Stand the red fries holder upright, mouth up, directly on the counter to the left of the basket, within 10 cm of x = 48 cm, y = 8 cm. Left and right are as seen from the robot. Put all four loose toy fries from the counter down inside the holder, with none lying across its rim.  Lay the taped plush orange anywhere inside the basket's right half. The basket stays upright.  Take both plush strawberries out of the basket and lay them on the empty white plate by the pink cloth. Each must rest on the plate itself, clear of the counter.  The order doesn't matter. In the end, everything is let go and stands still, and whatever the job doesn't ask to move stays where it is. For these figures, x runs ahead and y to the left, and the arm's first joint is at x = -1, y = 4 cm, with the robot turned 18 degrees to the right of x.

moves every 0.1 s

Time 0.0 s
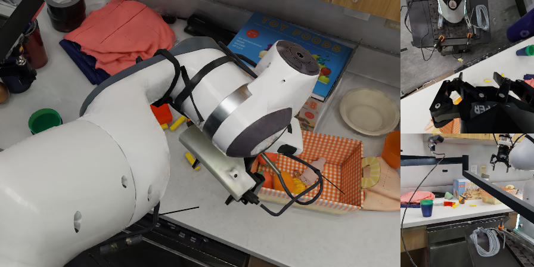C557 R505704350468595493434483573088e451599271

R496506512501502496500
R491512524503504492500
R486519535504506489500
R481523540505507487500
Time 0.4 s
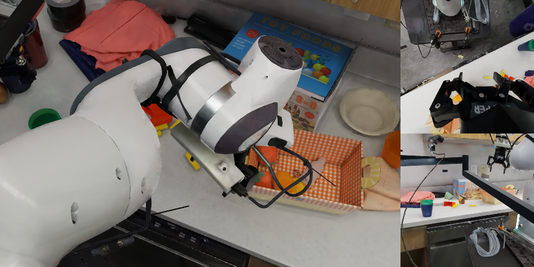C557 R504707357475597497435486574088e450599271

R481522538505508488500
R483521537505508488500
R485521537505508487500
R487521537505508487500
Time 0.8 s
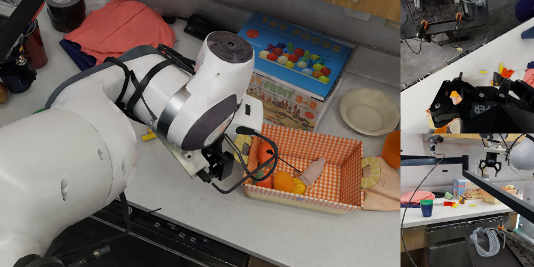C557 R498713369487599503439489578088e449599273

R487522538505508486500
R487523539505508486500
R488522539505508486500
R488523540505508486500
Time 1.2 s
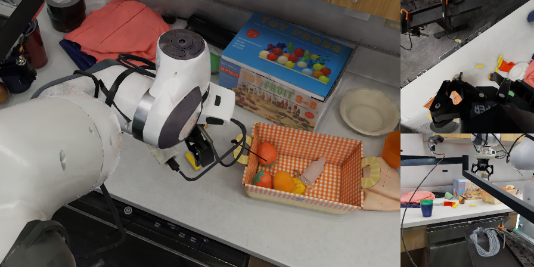C557 R493719381502600509444494582088e449600278

R488523540505508486500
R489521537505507488500
R488520538505506489500
R489520541505507488500
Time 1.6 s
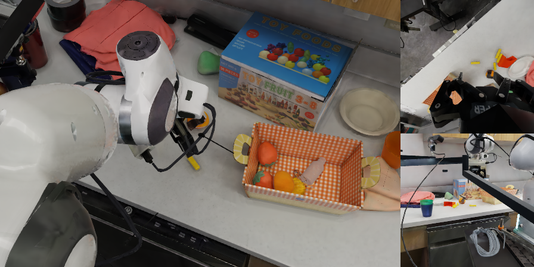C557 R489726391517598512449498586088e452601286

R493514535504506491500
R491515539505506491500
R491516543506506490500
R493513537505505492500
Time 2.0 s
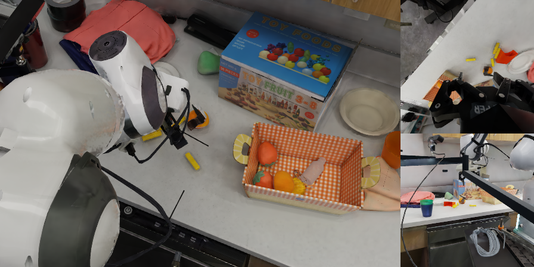C557 R486730400529595515454500589088e455603294

R490515538505505493500
R491514537504505493500
R493513535504505491500
R495511529503505492500
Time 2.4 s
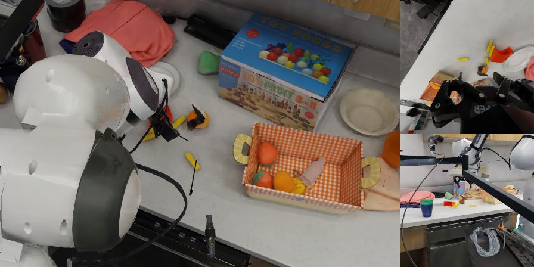C557 R482735408536592517457500590088e459606302

R497509526503504493500
R499506522502504494500
R501504519502504495500
R502503517502503495500
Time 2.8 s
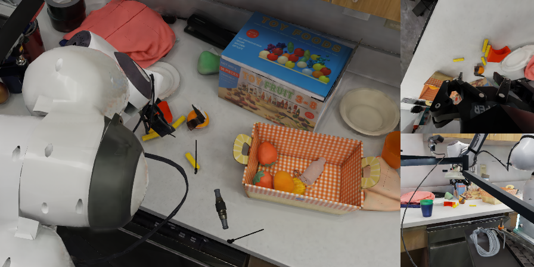C557 R480737413540590518460500592088e460609307

R502503516502503495500
R502503515502503495500
R501503514502503495500
R501503514502502496500
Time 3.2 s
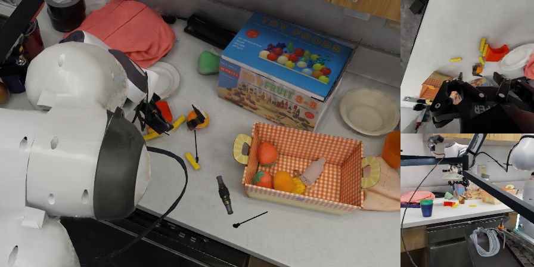C557 R479738416544588518462500592088e460610310

R502501511501502496500
R504500509501501497500
R505498507
R505498506
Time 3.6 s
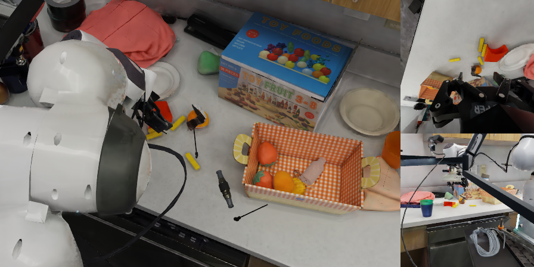C557 R479739417544588518462500593088e460611312

R504498505
R504498505
R503499504
R502499503
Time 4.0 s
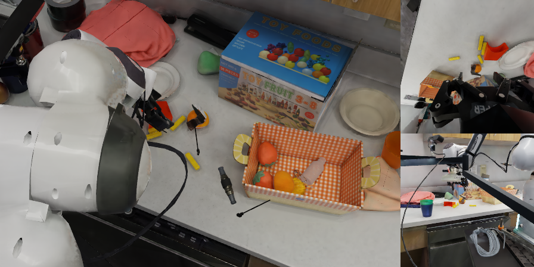C557 R480739418546587519463500593088e460611312

hold
hold
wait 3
R491508506498501505500
R483515512496502510500
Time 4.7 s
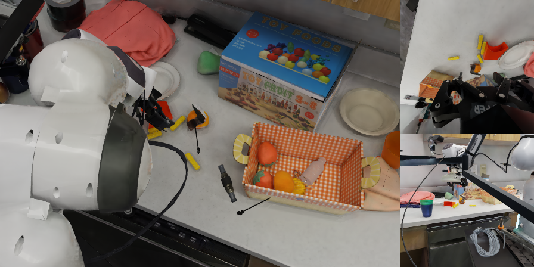C557 R480739419546587518463500593088e460612314

R474524519493503515500
R468530525491502519500
R470528525492502517500
R470530526492502518500
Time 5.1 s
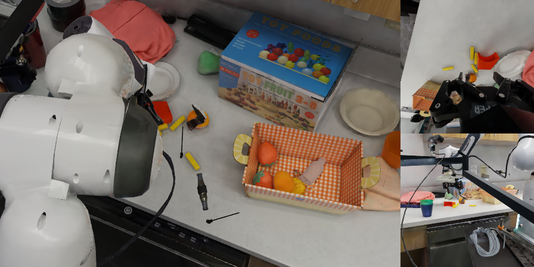C557 R472746425534594511467501594088e463618321

R471529525492502519500
R472526524492502519500
R480517519495501515500
R487514515499500505500
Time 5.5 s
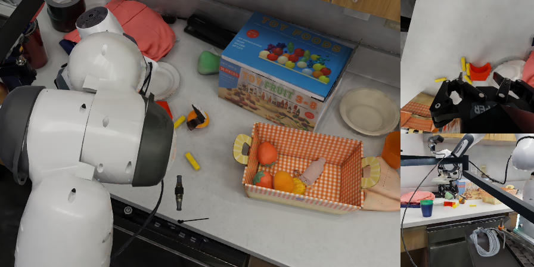C557 R466754431521598505469502595088e466626328

R491513510502500497500
R494512506505500489500
R497511505508500484500
R498509505508499484500
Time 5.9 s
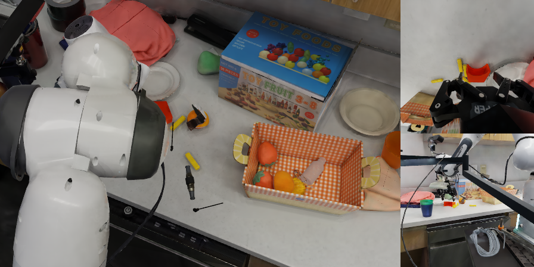C557 R465758433533594508470502595088e462629332

R499507503507499486500
R501507501505499492500
R503507499503499497500
R505507499
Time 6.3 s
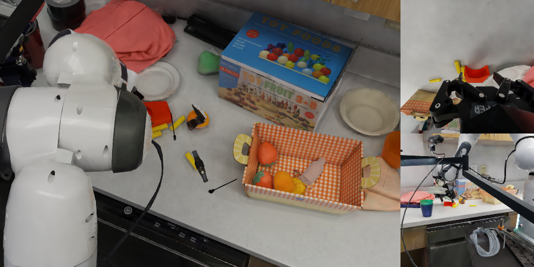C557 R465761434543589512469502595088e457630334

R505508499
R504508500
R501506501
R499504501
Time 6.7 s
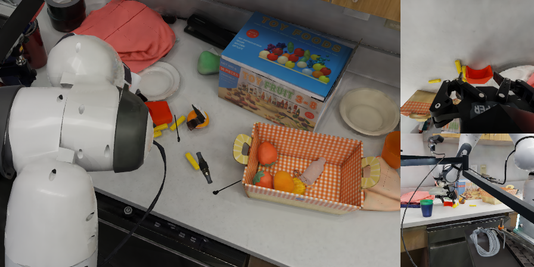C557 R467763433544589512469502595088e458631334

R498502501
R497500502
R497500502
hold
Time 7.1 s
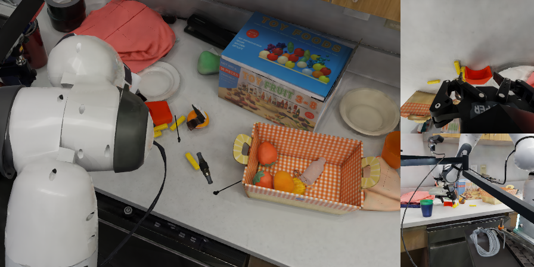C557 R467763434543589513469501595088e458631335

hold
hold
R501501498
R500501497
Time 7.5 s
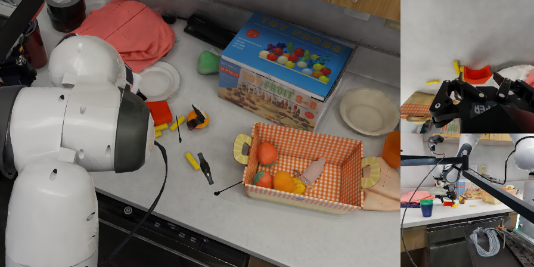C557 R467763434542590514469500595088e458631335

R499501497
R499500497
R499500498
hold
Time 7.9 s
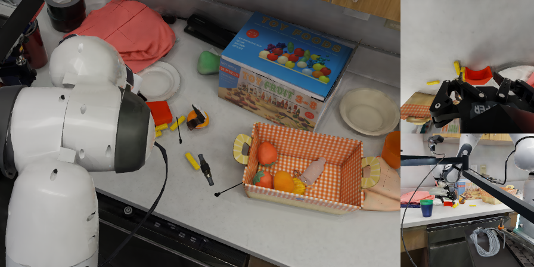C557 R467764434542590514469500595088e458631335

hold
R499498500
R500498500500500500460
R500498499500500500460
R501498499500500500460
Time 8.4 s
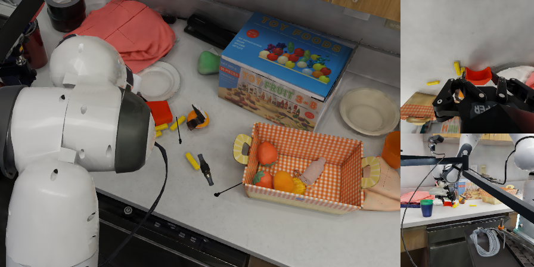C557 R466764434542590514469500595074e458631335

R501498499500500500460
R501499499500500500460
R500499499500500500460
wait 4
R501485494
R502471489
